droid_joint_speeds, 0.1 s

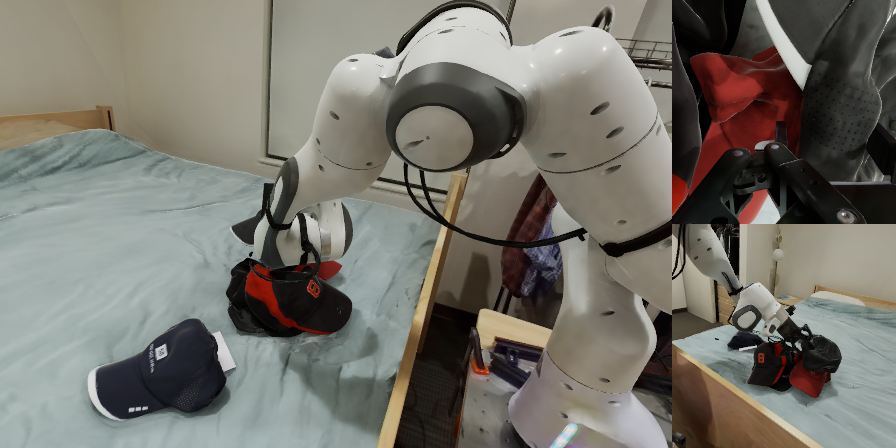R joints 35 48 -40 -123 56 195 102, 630 -230 143, 47 -57 -67, 33 -59 74, 60. Camera 197 531 565, 35 -84 -41, -90 -42 9

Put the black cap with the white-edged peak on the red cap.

[-0.01, -0.01, 0.00, 0.00, -0.01, 0.01, 0.01, 0.77]
